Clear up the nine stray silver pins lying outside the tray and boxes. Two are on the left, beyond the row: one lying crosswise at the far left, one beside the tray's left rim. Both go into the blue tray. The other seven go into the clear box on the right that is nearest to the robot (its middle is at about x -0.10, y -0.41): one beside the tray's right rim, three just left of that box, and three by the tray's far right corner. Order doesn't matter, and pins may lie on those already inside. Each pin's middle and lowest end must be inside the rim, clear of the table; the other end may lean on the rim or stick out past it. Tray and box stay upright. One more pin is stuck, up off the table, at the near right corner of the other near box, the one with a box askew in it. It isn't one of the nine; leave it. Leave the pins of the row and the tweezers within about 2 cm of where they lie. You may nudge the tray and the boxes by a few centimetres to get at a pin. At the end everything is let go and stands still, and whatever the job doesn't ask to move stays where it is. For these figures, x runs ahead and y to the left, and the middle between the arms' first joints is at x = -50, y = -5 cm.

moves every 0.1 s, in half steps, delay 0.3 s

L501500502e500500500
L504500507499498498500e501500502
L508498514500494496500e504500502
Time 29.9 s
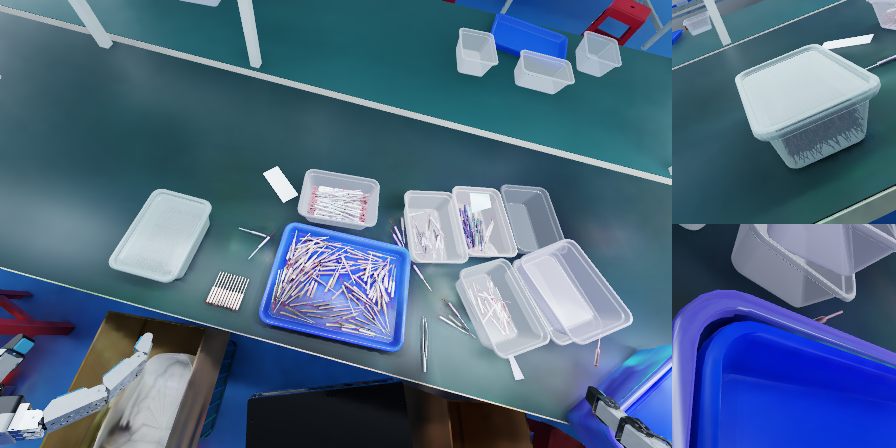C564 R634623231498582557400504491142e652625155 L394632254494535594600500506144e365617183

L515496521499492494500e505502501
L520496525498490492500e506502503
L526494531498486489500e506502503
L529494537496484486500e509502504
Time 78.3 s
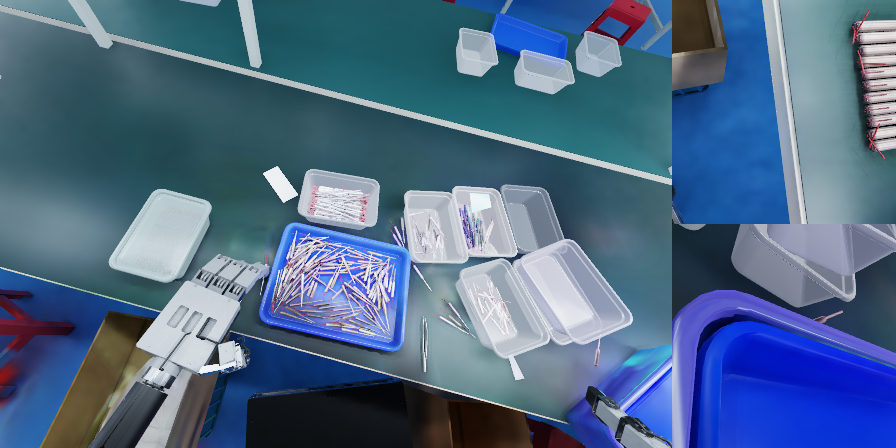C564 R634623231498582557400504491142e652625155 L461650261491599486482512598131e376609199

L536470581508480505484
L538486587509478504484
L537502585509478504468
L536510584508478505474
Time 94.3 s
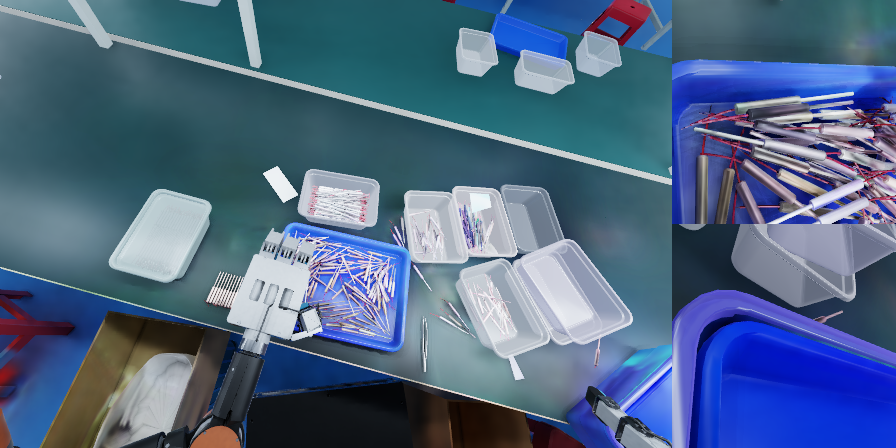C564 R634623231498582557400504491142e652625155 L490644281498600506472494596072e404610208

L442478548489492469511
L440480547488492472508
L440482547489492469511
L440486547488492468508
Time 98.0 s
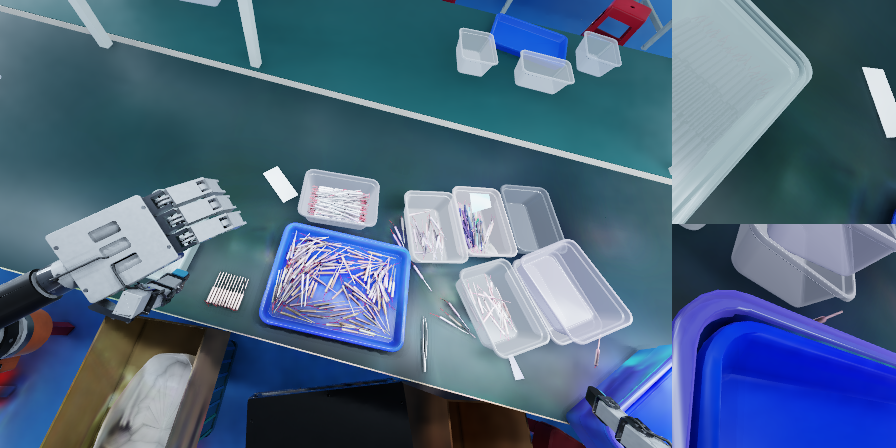C564 R634623231498582557400504491142e652625155 L439624291486588544552468580105e375614195

L437508468527524530500e488506484
L436510463527524530500e488506484
L437510461525524530500e487506482
L441512458521522527500e488504484
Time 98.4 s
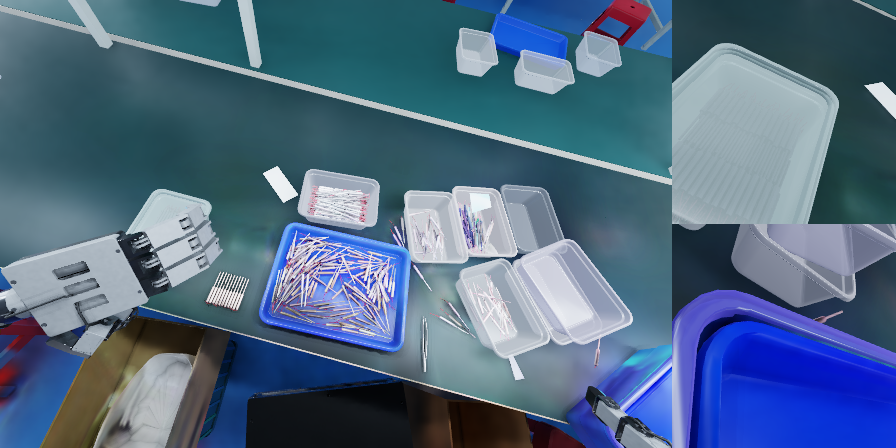C564 R634623231498582557400504491142e652625155 L424626283477569568575468558105e372616191

L443510459520522525500e488504484
L444512456517524525500e489504486
L448510456516522523500e490502487
L451510457514520520500e489502486
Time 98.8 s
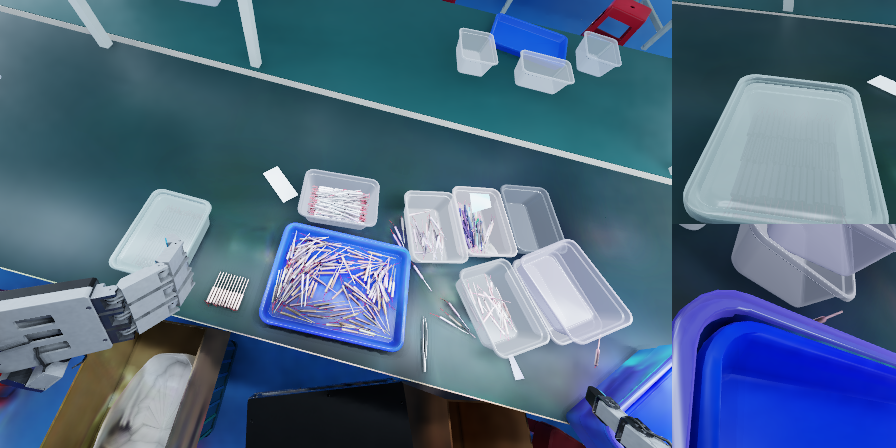C564 R634623231498582557400504491142e652625155 L412629274478552582589477538105e370617188

L455510455511520519500e488502488
L458508457508518518500e489500490
L462506460506518515500e490500492
L469506463505516513500e493500492
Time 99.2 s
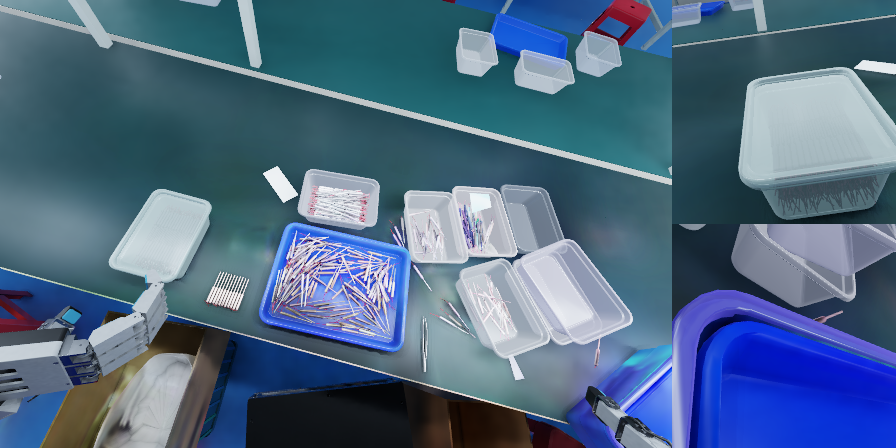C564 R634623231498582557400504491142e652625155 L402631265485541590597488522105e368617186

L473504467504512511500e494502490
L476504472505510509500e495500491
L481504476504510507500e496500493
L487502482500508504500e496500498
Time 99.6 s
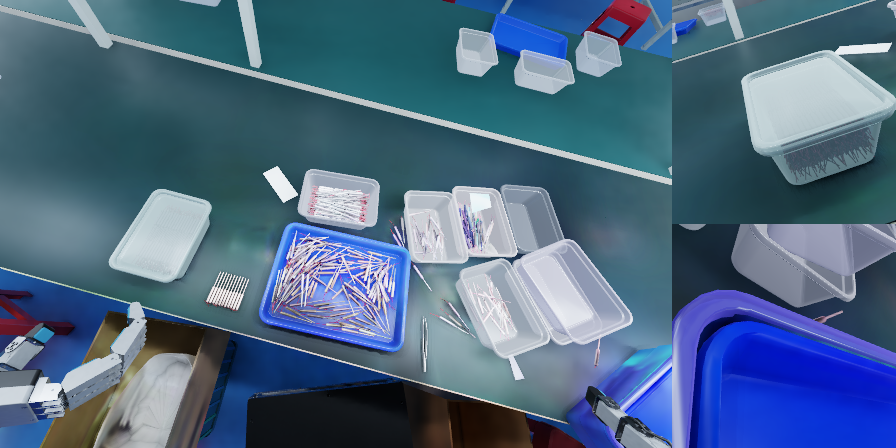C564 R634623231498582557400504491142e652625155 L397632258491537592599496512106e366617184

L492500491e497500499
L496498498e499500498
hold
hold
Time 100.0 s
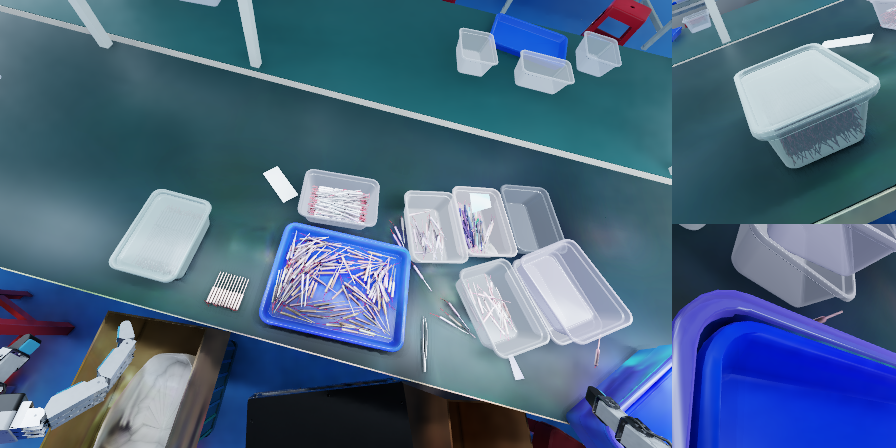C564 R634623231498582557400504491142e652625155 L394632254494536593600499506106e365617183

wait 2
R469504514493492492490
R437508528486484485491
R428508531488480484493e463508496
R428508531488480484492e464506494
R431510529485482483487
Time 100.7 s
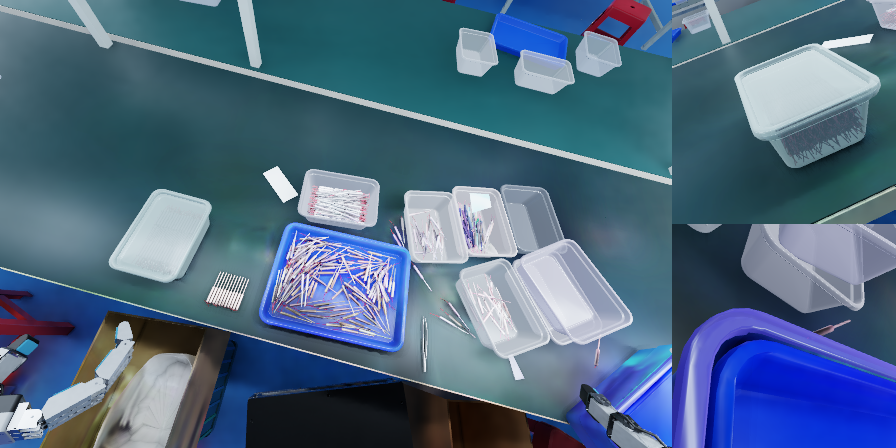C564 R626624235500585552402511482128e648626156 L394632254494535593600499506106e365617183

R431506532486482485492
R429508533486480485487
R428508531486480485491
R459504517492490491500
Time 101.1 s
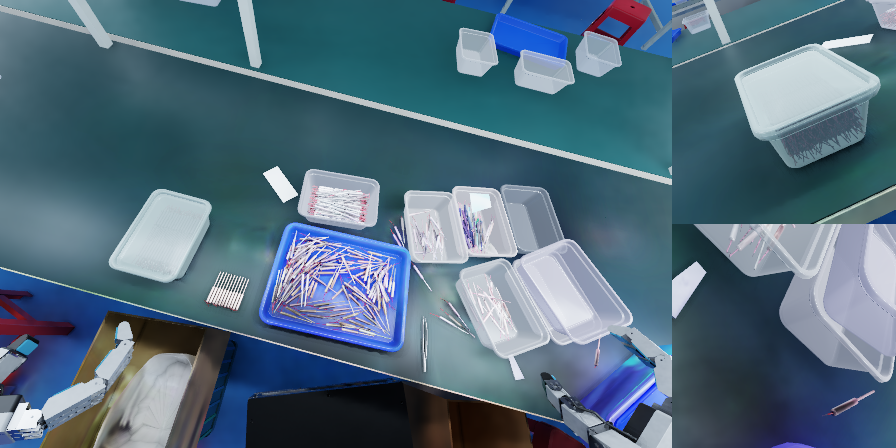C564 R611626242505590542408520467108e641628159 L394632254494535593600499506106e365617183

R489500504
R500500500
hold
hold
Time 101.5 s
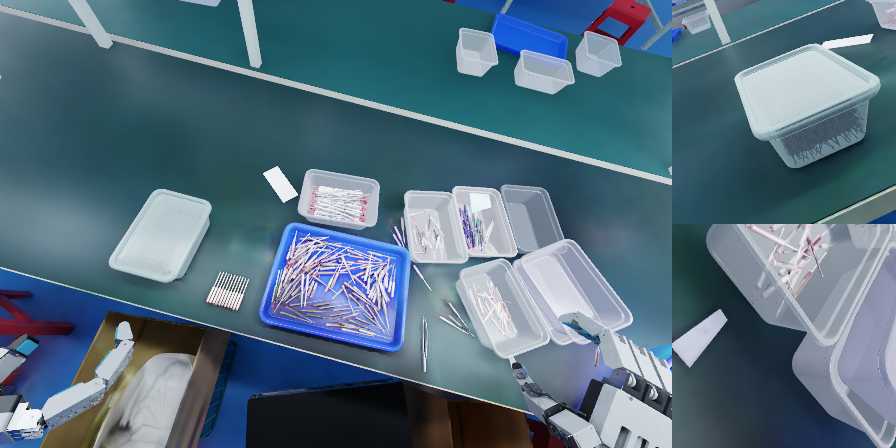C564 R603627245507592538412524460099e638629161 L394632254494535593600499506106e365617183

R497498502502498499500e500500500
R491494505503496501500e499500494
R482490508503492501500e496498486
R474484511503488501500e492496479
R469480514504486500500e491496473
R463480515503484498500e490494467
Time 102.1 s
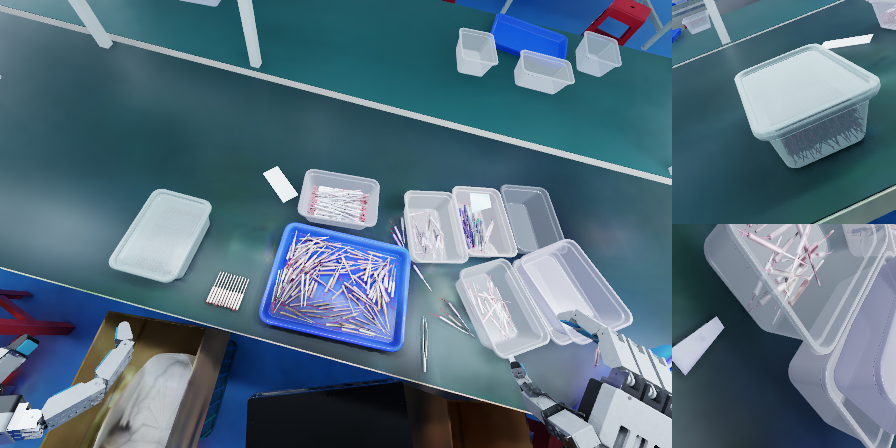C564 R601626246506591540413524457099e637629160 L394632254494535593600499506106e365617183

R459484513502480496500e488492460
R458486511501478495500e489490458
R458492511499478491500e486488457
R457498507498478489500e482486455
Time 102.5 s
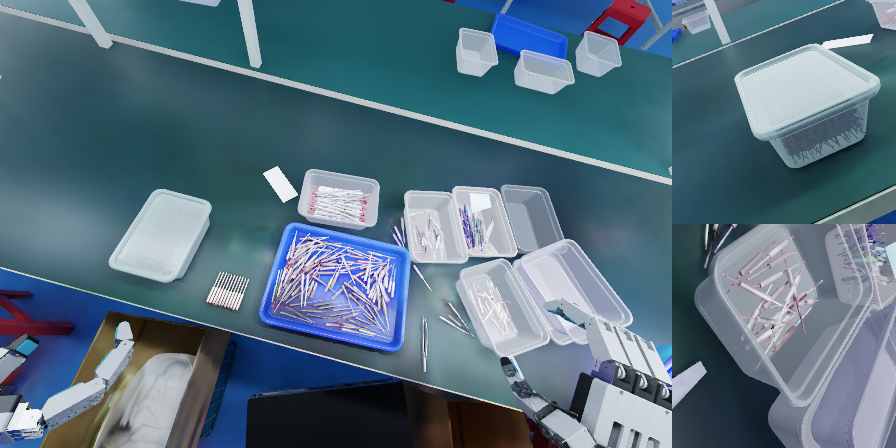C564 R592621249501590544420527446099e635627153 L394632254494535593600499506106e365617183

R460508503496478489500e482484455
R462520499493478488500e482482455
R465530495489478486500e482480455
R471540490485480486500e482480457
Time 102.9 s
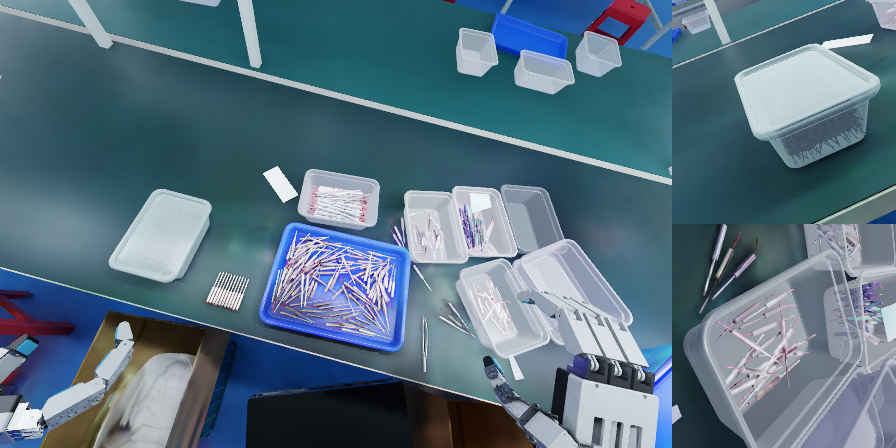C564 R581621251500591542435532431100e632624142 L394632254494535593600499506106e365617183

R475548485483482487500e484478461
R480552482482482485500e486478464
R487554478483484487500e487480466
R491552477484488489500e488482472
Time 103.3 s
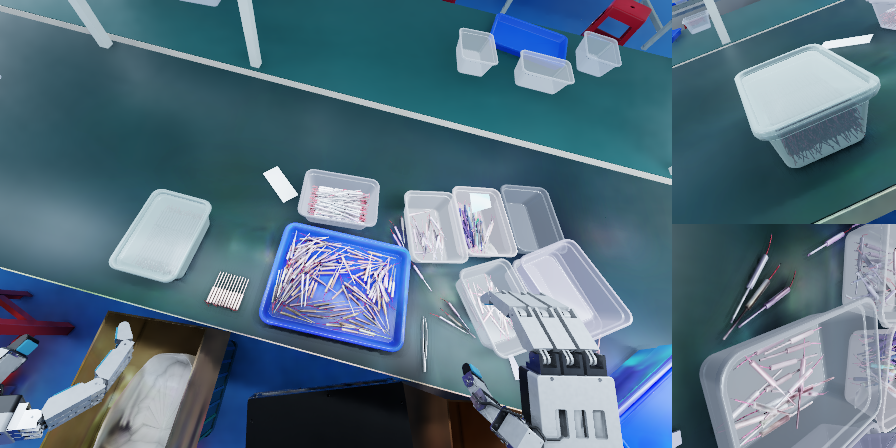C564 R574630248504595532451530418100e628620134 L394632254494535593600499506106e365617183

R495544480485490490500e489486478
R497532483489492493500e493488483
R501520490494496497500e497494490
R500508496e498498497
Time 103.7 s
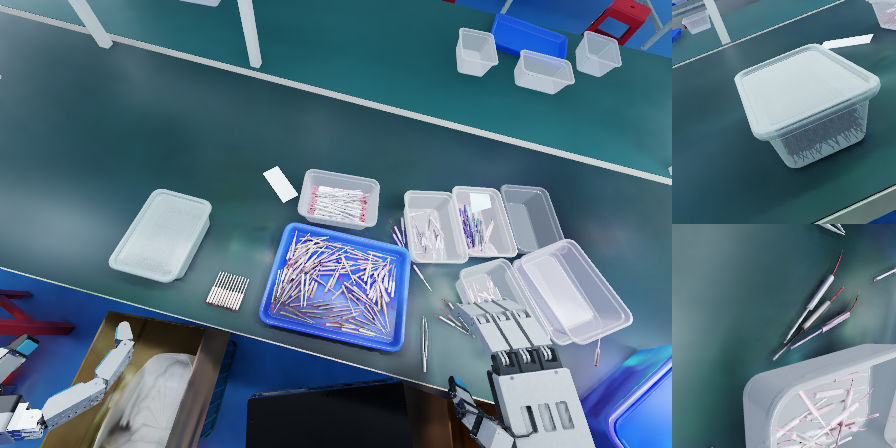C564 R572640243509597522461524411100e626616129 L394632254494535593600499506106e365617183

hold
hold
hold
hold
